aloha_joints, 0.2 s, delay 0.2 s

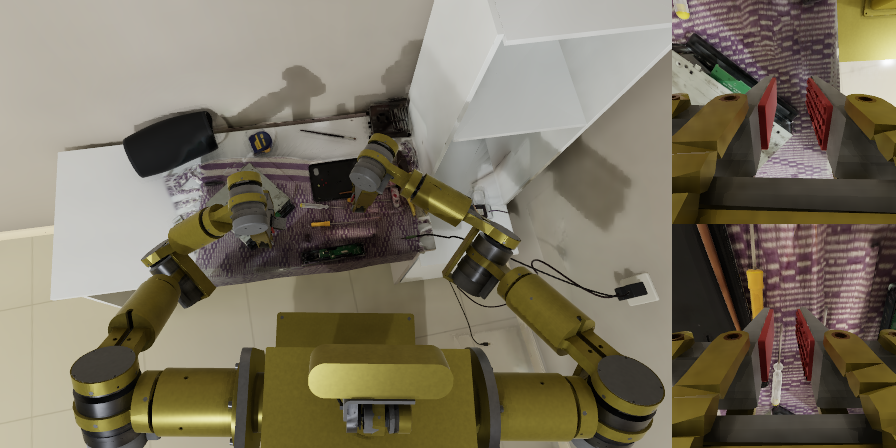R joints -37 114 -151 52 38 -92 -29, 491 -8 54, 1 11 -99, -100 -4 -1, 17. L joints -128 -90 146 -113 -42 129 14, 378 216 110, 0 0 -100, -100 5 0, 22. Camera 50 51 1241, 30 0 -95, 1 -100 1
[-2.241, -1.573, 2.543, -1.980, -0.729, 2.252, 0.251, 0.27, -0.654, 1.996, -2.629, 0.910, 0.659, -1.607, -0.508, 0.21]

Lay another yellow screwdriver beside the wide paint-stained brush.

[-2.241, -1.573, 2.543, -1.980, -0.729, 2.252, 0.251, 0.29, -0.723, 1.999, -2.699, 1.026, 0.711, -1.497, -0.437, 0.33]
